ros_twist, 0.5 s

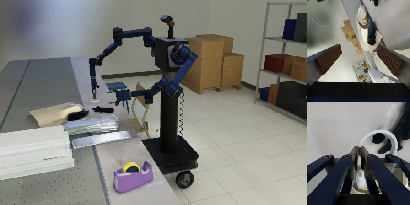R 583 -261 82, 1 0 -100, 0 100 0, 5. L 508 81 177, 86 -45 -22, -2 41 -91, 75. Base. Head 0 47. Camera 785 2102 874, -29 -89 -34, -95 31 0

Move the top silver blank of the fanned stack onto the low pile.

right_twist: {linear: {x: 0.000, y: 0.000, z: 0.000}, angular: {x: 0.00, y: 0.00, z: 0.00}}
right_gripper: {position: 0.000}
left_twist: {linear: {x: -0.092, y: 0.063, z: -0.073}, angular: {x: -0.48, y: 0.26, z: 0.75}}
left_gripper: {position: 0.075}
cmd_vel: {linear: {x: 0.000, y: 0.000}, angular: {z: 0.000}}
head: {pan: 0.00, tilt: 0.00}
